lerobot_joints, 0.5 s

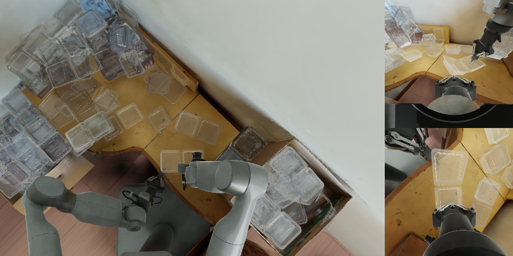R joints 42 71 -135 105 78 -19 10, 416 -201 10, 23 -1 -97, 97 0 23, 0. L joints -1 -68 101 -105 -83 -21 -63, 367 -51 24, 69 -37 -62, -45 -89 3, 0. Camera 346 -172 1479, 14 -1 -99, -2 -100 0
{"right_j1.pos": 42.1, "right_j2.pos": 71.0, "right_j3.pos": -135.4, "right_j4.pos": 105.2, "right_j5.pos": 77.5, "right_j6.pos": -19.3, "right_j7.pos": 10.0, "right_grip.pos": 0, "left_j1.pos": -0.7, "left_j2.pos": -68.1, "left_j3.pos": 101.3, "left_j4.pos": -104.7, "left_j5.pos": -83.5, "left_j6.pos": -21.3, "left_j7.pos": -62.5, "left_grip.pos": 0}

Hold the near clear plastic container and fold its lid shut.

{"right_j1.pos": 41.2, "right_j2.pos": 68.0, "right_j3.pos": -135.7, "right_j4.pos": 107.1, "right_j5.pos": 75.4, "right_j6.pos": -17.9, "right_j7.pos": 14.6, "right_grip.pos": 0, "left_j1.pos": -1.4, "left_j2.pos": -59.8, "left_j3.pos": 92.2, "left_j4.pos": -112.9, "left_j5.pos": -90.9, "left_j6.pos": -24.4, "left_j7.pos": -53.0, "left_grip.pos": 29}
